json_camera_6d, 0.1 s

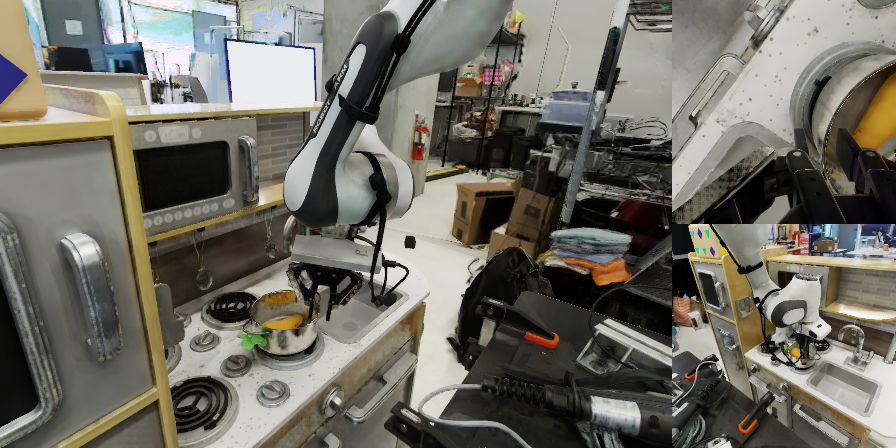R -30 162 693, -16 92 36, -99 -15 -5, 29. Camera 542, 4 -93 -36
{"arm": {"position": [-0.030, 0.162, 0.693], "rotation": [-0.009, 0.363, -0.932, -0.987, -0.150, -0.049], "gripper": 0.029}}

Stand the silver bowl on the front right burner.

{"arm": {"position": [-0.028, 0.142, 0.684], "rotation": [-0.009, 0.359, -0.933, -0.988, -0.147, -0.047], "gripper": 0.028}}
